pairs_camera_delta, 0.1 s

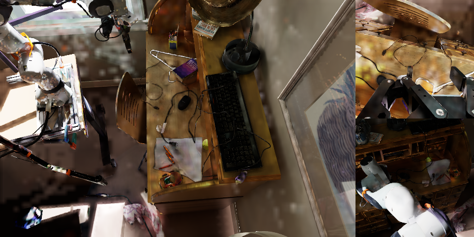R -270 -390 1315, 6 61 79, -25 -76 60, 62. Camera 1320, -1 -44 -90

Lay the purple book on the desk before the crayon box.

position x=+36 y=+8 z=+35 rotation rx=-18.6 ry=+1.6 rz=-2.9 grip=+1
